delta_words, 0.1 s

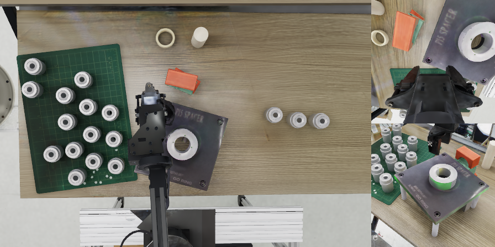R -26 744 -10, -1 100 3, 11 3 -99, 44. Camera 866, 5 100 -5, 100 -5 0

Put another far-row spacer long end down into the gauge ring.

R right 41 up 10 near 2 cw 2
